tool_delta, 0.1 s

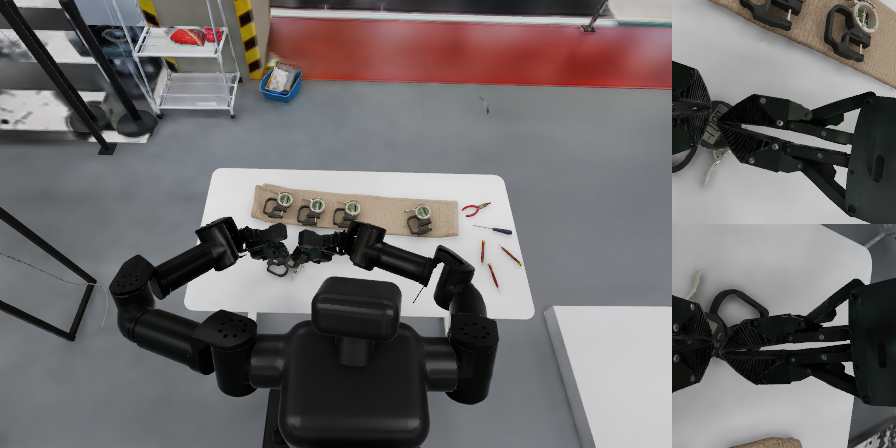R -131 1247 592, -69 71 14, 2 -18 98, 0. L -161 1244 602, 47 86 21, 17 15 -97, 0. Camera 1304, 1 86 50, 100 -1 0

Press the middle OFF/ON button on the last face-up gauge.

R505501497500501500500 L498494503498500501500
